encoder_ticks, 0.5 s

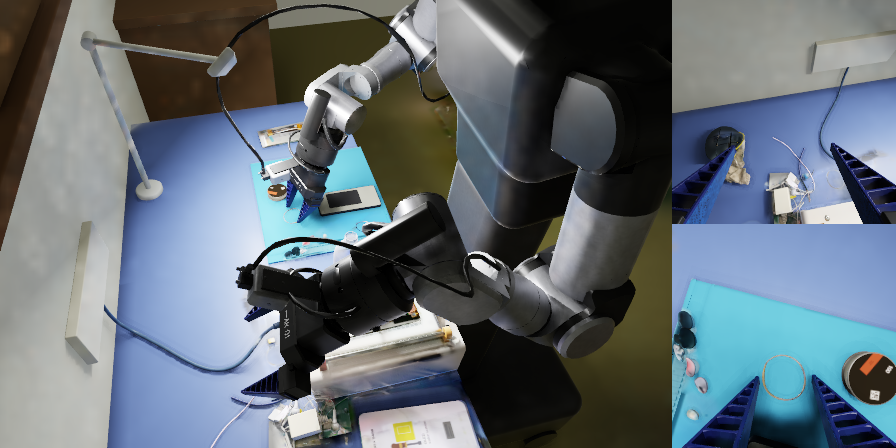R joints -2 -40 26 -112 -23 62 -71, 314 -234 18, 42 13 -90, 29 -96 0, 56. L joints -7 9 7 -138 13 82 93, 438 231 268, 81 -9 -58, -14 -99 -3, 103. Camera 395 538 846, -15 -64 -75, -97 23 0
2030,1595,2343,779,1786,2751,1237,56,1967,2153,2132,478,2201,2987,3107,103

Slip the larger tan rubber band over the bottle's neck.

2027,1600,2346,781,1793,2756,1238,38,1967,2153,2132,478,2201,2987,3107,103
